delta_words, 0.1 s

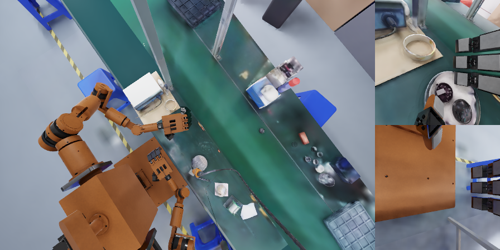R -268 1335 -203, -8 98 -17, -27 -19 -94, 92, tips -130 -40 142, -196 -142 126, -175 -174 122, -148 -199 110. L -87 1136 137, -30 87 39, 58 -16 80, 54, tips -132 60 129, -148 120 128, -123 146 127, -98 171 116. Camera 1168, -1 100 9, 100 1 0

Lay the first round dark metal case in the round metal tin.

R right 0 tipaway 0 close 1t500500500i500500500m499499500r500500500 L right 1 up 19 near 1 tipaway 0 close 2t500501499i501499500m501499500r501499500
